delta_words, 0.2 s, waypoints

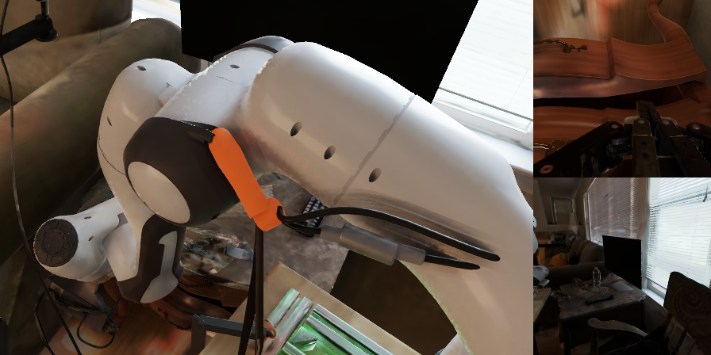R -193 936 581, 12 89 44, -88 -11 46, 0. Camera 875, 8 73 68, 99 -10 0

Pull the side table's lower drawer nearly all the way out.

R left 5 down 17 away 21 tipaway 3 ccw 4 tipright 2 close 1
